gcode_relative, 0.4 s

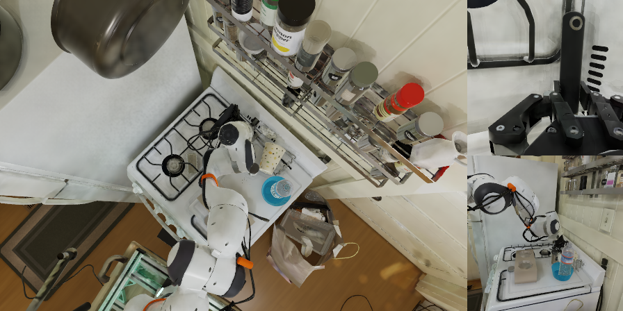R 764 98 62, 35 -8 -93, 91 -19 36, 27. Camera 453 -11 1422, 13 8 -99, 52 -85 0

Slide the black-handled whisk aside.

G91 G1 X0.3 Y0.1 Z-0.1 A0.0 B0.0 C0.0 S4.7
